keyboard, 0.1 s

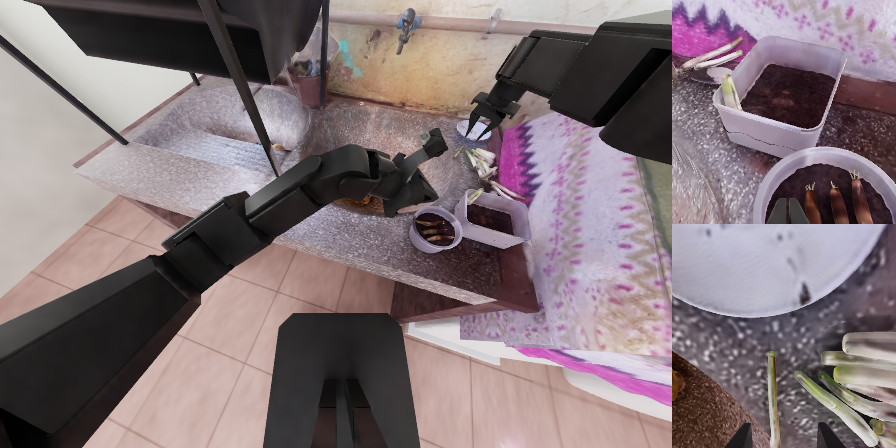R 404 345 500, -5 100 -5, 74 0 -67, 27. L 183 284 224, 93 38 -1, -1 0 -100, 1. Base. Camera 398, 0 87 50, 100 0 0

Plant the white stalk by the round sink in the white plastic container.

R> a2 w1
